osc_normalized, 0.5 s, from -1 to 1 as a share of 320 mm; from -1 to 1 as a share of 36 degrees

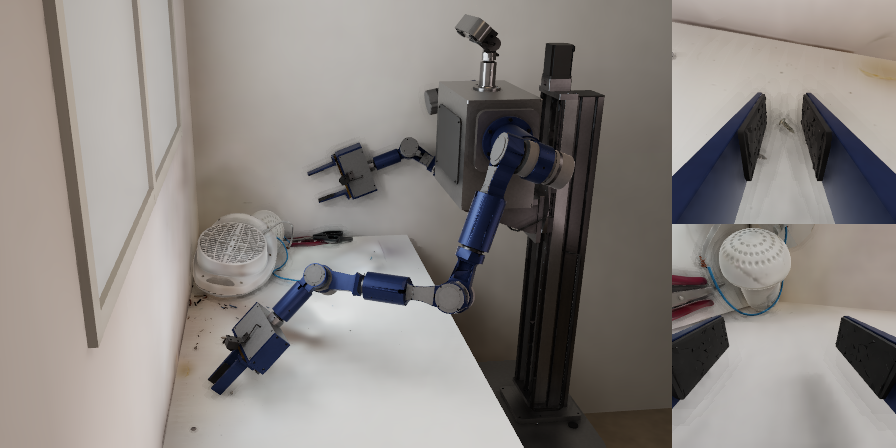R 394 -404 186, 94 -1 -35, 35 3 94, 86. L 667 425 19, 69 17 -70, 24 -97 0, 26. Camera 557 1775 858, -10 -93 -34, -99 10 0

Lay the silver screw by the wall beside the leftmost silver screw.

[0.000, 0.000, 0.000, 0.000, 0.000, 0.000, -1.00, 0.001, -0.010, 0.062, 0.000, 0.000, 0.000, 0.39]
